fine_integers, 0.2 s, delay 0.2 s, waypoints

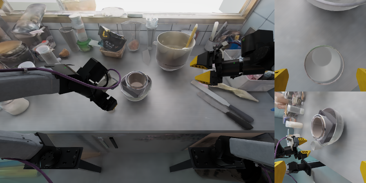R 276 -243 254, 39 77 -50, 10 -57 -81, 92. L 233 141 106, 30 -26 -92, -65 -76 0, 81. Camera -75 1 568, 61 -1 -79, 0 -100 1
27553,-24313,25391,-21254,1203,-4978,9184,23270,14120,10581,27630,-10201,5663,8120

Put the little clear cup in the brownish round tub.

27551,-24312,25373,-21283,1135,-4984,9300,23498,13895,7323,27576,-10478,5474,8143
